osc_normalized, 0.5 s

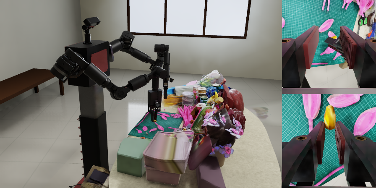R 424 -6 63, -3 3 -100, -67 -74 0, 14. L 474 100 203, 12 -50 -86, 18 -84 52, 31. Camera 939 -1677 888, -32 88 -34, 94 34 0

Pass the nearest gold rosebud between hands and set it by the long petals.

[-0.113, 0.073, 0.024, 0.406, 0.163, 0.442, 0.72, 0.000, 0.000, 0.000, 0.000, 0.000, 0.000, 0.25]
